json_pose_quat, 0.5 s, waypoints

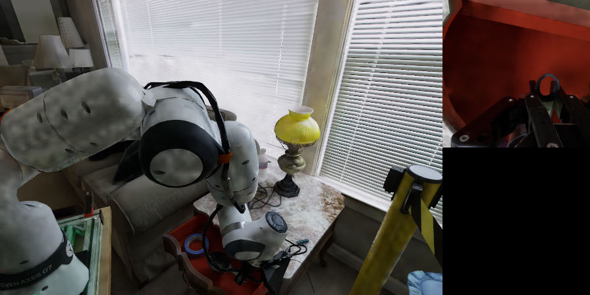R 497 -21 -46, -15 23 -96, -85 -52 1, 21. Camera 236 -437 728, 36 82 -45, 92 -40 0
{"arm": {"position": [0.497, -0.021, -0.046], "rotation": [0.064, -0.864, 0.484, 0.124], "gripper": 0.021}}

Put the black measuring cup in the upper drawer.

{"arm": {"position": [0.507, -0.025, -0.074], "rotation": [0.061, -0.862, 0.490, 0.113], "gripper": 0.000}}
